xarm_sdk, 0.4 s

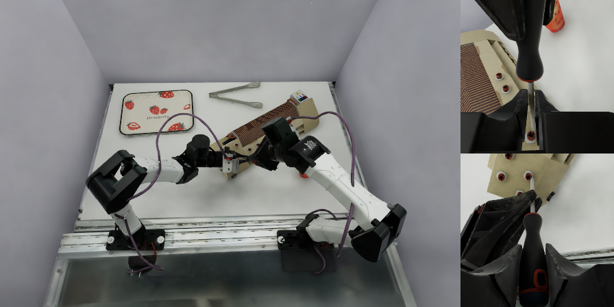R 221 -113 216, 52 26 -82, -37 -79 -49, 26. L 258 -84 148, 8 -98 -16, -86 1 -52, 5. Camera -189 -6 958, 50 -3 -86, -1 -100 3
right.set_servo_cartesian([220.8, -112.7, 216.4, -149.1, -18.1, -35.8])
right.set_gripper_position(251)
left.set_servo_cartesian([258.2, -83.6, 148.3, -107.1, -57.2, -160.6])
left.set_gripper_position(53)

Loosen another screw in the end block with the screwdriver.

right.set_servo_cartesian([219.9, -111.4, 216.5, -149.0, -18.0, -36.0])
right.set_gripper_position(0)
left.set_servo_cartesian([257.5, -82.3, 148.5, -107.0, -57.3, -160.9])
left.set_gripper_position(22)
